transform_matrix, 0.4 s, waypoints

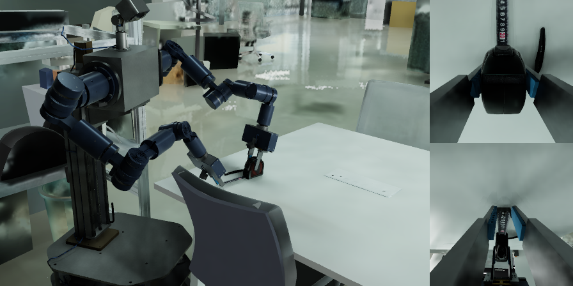R 395 22 23, 29 44 -85, -84 54 -1, 22. L 490 167 55, -17 -26 -95, -84 54 0, 42. Camera 993 -1678 852, -32 88 -34, 94 34 0
right matrix: -0.453 -0.843 0.291 0.395 -0.717 0.538 0.444 0.022 -0.530 -0.008 -0.848 0.023; gripper: 0.022
left matrix: -0.513 -0.842 -0.165 0.490 -0.802 0.539 -0.258 0.167 0.306 0.000 -0.952 0.055; gripper: 0.042

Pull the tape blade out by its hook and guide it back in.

right matrix: -0.457 -0.840 0.291 0.410 -0.713 0.542 0.445 0.039 -0.532 -0.004 -0.847 0.024; gripper: 0.000
left matrix: -0.511 -0.843 -0.167 0.480 -0.800 0.538 -0.265 0.145 0.313 -0.002 -0.950 0.056; gripper: 0.000
